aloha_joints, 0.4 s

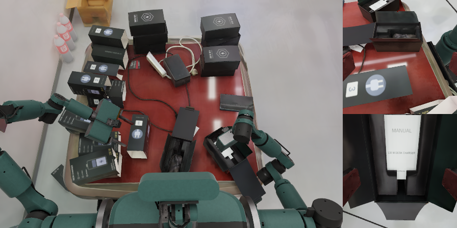R joints 149 -90 45 103 51 -133 -140, 345 -237 131, 0 1 -100, 52 -85 -1, 76. L joints -60 67 90 -114 -32 -57 -40, 359 186 247, -20 -74 -64, -96 27 0, 86. Camera -38 11 1183, 46 0 -89, -2 -100 -1
[-1.052, 1.177, 1.579, -1.994, -0.556, -0.997, -0.698, 1.00, 2.599, -1.576, 0.783, 1.793, 0.899, -2.318, -2.439, 0.88]

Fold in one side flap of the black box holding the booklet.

[-1.052, 1.177, 1.579, -1.994, -0.556, -0.997, -0.698, 1.00, 2.604, -1.551, 0.796, 1.789, 0.901, -2.312, -2.469, 0.87]
